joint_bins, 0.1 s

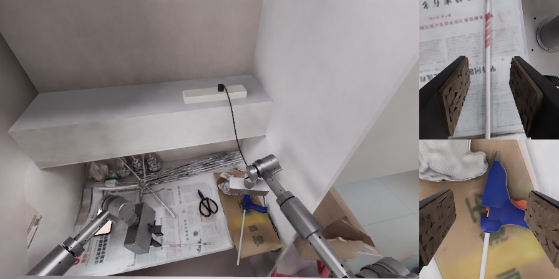R joints 126 -116 -85 -61 -15 73 31, 584 -172 105, 33 -11 -94, -13 -99 7, 56. L joints 83 117 -76 -85 -15 78 61, 390 196 82, 1 -34 -94, -100 -5 0, 32. Torso joints 426. Base. Camera 80 -1 900, 74 0 -68, 0 -100 1

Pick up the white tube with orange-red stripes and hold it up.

129 129 128 131 128 127 129 184 128 128 128 130 128 126 128 98 128 128 128 128
